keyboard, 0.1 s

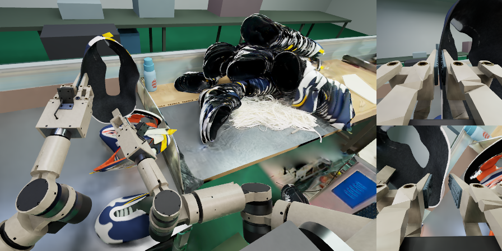R -172 372 413, -53 4 85, 45 86 24, 24. L -264 272 443, -12 -14 98, 99 4 13, 4. Base. Head -26 45. Camera 632, 6 69 73, 100 -9 0

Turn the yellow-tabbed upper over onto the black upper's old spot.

R> x3 L> x4
